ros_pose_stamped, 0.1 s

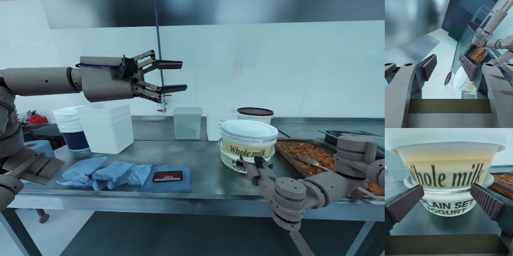R 592 -273 109, 98 -16 -11, -16 -99 0, 81. L 378 32 466, 30 -95 4, -43 -18 -88, 50. Base. Head 0 19. Camera 44 1 452, 94 1 -33, 0 -100 -1
right_pose: {position: {x: 0.5923, y: -0.2728, z: 0.1090}, orientation: {x: 0.742, y: -0.059, z: 0.665, w: 0.055}}
right_gripper: {position: 0.0814}
left_pose: {position: {x: 0.3776, y: 0.0321, z: 0.4660}, orientation: {x: 0.268, y: -0.639, z: 0.719, w: 0.063}}
left_gripper: {position: 0.0498}
base: {forward: 0.0000, left: 0.0000, turn_left: 0.000}
head: {pan: 0.000, tilt: 0.330}

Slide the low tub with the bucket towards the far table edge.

right_pose: {position: {x: 0.5946, y: -0.2736, z: 0.1090}, orientation: {x: 0.742, y: -0.059, z: 0.665, w: 0.056}}
left_pose: {position: {x: 0.3776, y: 0.0320, z: 0.4658}, orientation: {x: 0.267, y: -0.639, z: 0.719, w: 0.063}}
left_gripper: {position: 0.0500}
base: {forward: -0.0002, left: 0.0000, turn_left: 0.000}
